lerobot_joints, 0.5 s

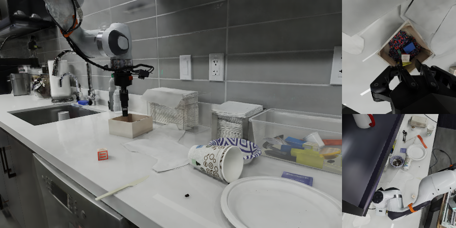R joints 17 28 12 -95 -6 120 -121, 590 308 86, -2 -3 -100, -47 -88 3, 44. Camera 140 -523 288, 63 75 -22, 76 -65 -3
{"j1.pos": 17.4, "j2.pos": 27.6, "j3.pos": 12.2, "j4.pos": -94.8, "j5.pos": -6.5, "j6.pos": 120.1, "j7.pos": -120.6, "grip.pos": 49}

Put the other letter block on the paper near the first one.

{"j1.pos": 17.3, "j2.pos": 30.5, "j3.pos": 12.0, "j4.pos": -97.0, "j5.pos": -7.3, "j6.pos": 125.6, "j7.pos": -120.1, "grip.pos": 50}
